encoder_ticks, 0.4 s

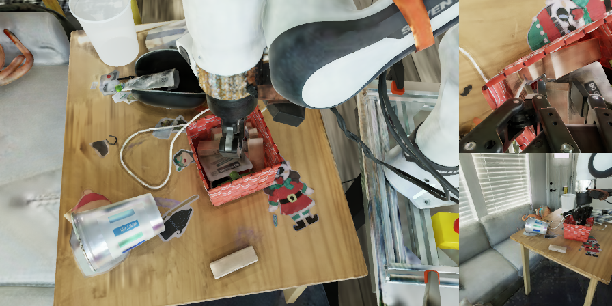R joints 22 -17 -12 -140 1 120 16, 419 88 57, -8 8 -99, 8 99 7, 33. Camera 414 391 625, 3 -45 -89, -100 -6 0
2297,1855,1914,458,2054,3416,2225,33

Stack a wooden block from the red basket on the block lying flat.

2297,1879,1889,483,2153,3397,2285,33
